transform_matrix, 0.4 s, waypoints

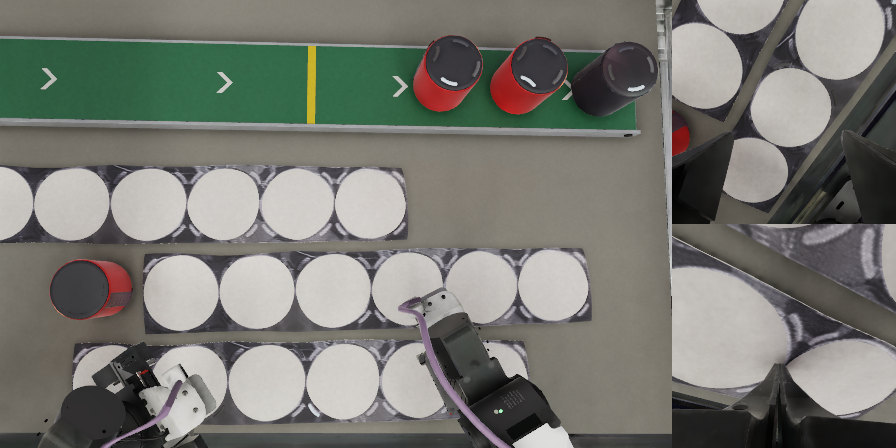R 166 -215 16, 14 5 -99, 45 -89 2, 0. L 159 172 124, 32 -48 -81, -84 -55 0, 91. Camera 303 -12 878, 10 -3 -99, 1 -100 3
right matrix: 0.883 0.447 0.142 0.166 0.445 -0.894 0.051 -0.215 0.150 0.018 -0.989 0.016; gripper: 0.000
left matrix: 0.444 -0.836 0.323 0.159 -0.681 -0.549 -0.485 0.172 0.583 -0.004 -0.813 0.124; gripper: 0.091

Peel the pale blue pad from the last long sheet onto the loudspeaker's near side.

right matrix: 0.882 0.449 0.144 0.165 0.445 -0.893 0.064 -0.213 0.157 0.008 -0.988 0.009
left matrix: 0.045 -0.999 0.029 0.136 -0.859 -0.054 -0.509 0.089 0.510 -0.002 -0.860 0.109
